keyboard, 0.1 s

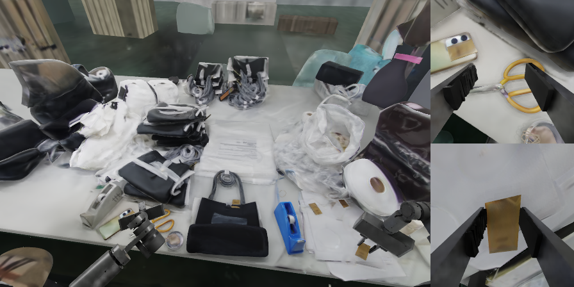R 646 919 345, 0 100 0, 72 -1 -70, 37. L -311 873 469, -21 82 53, 92 -2 39, 57. Base. Camera 966, 0 68 73, 100 0 0

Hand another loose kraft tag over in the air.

R> a24 r11 w2 e2 x11 L> d23 r4 s2 i1 e6 x1
